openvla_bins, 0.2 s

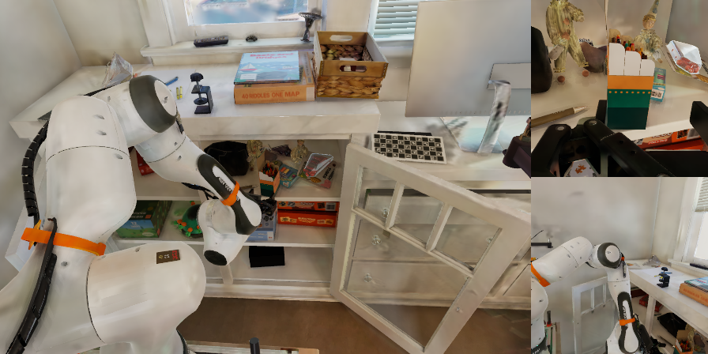R -9 58 1133, 37 -48 79, 93 17 -33, 77. Camera 853, -7 -76 -64

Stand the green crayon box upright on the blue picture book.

128 127 132 129 127 126 223
